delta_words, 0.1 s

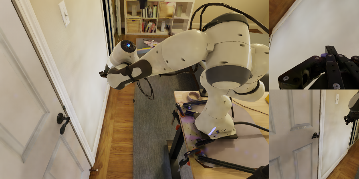R -173 606 757, -43 79 43, -76 -6 -65, 2. Camera 859, 0 69 72, 100 0 0

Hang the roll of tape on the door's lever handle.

R right 22 down 19 near 9 tipnear 2 cw 4 tipright 3 open 15
